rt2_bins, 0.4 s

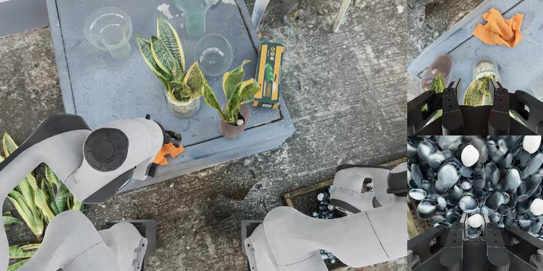R 131 -618 74, -2 10 -100, -98 -19 0, 21. L 320 74 683, 35 -12 -93, 33 95 0, 42. Camera 113 -47 1406, 26 2 -96, 0 -100 -2

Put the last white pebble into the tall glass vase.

0 128 129 128 128 128 128 255 128 128 128 128 128 128 129
